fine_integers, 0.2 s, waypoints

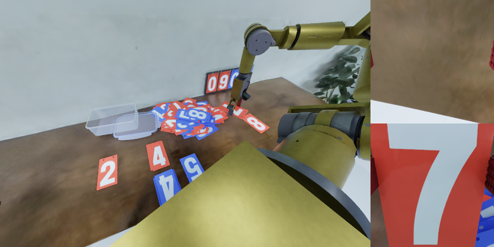R 306 -545 89, -6 -7 -100, -21 98 -6, 77. L 439 437 105, 0 0 -100, -1 -100 0, 83. Base. Head -35 48. Camera 51 -34 557, 54 -38 -75, -59 -81 0
30611,-54546,8882,3268,-30559,1023,7717,43861,43734,10496,-31400,81,10,8300,0,0,0,-6109,8365

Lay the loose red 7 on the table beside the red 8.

25177,-55025,4676,3632,-30107,184,7244,43869,43739,10495,-31397,79,10,8300,0,-1,-37,-6105,8344
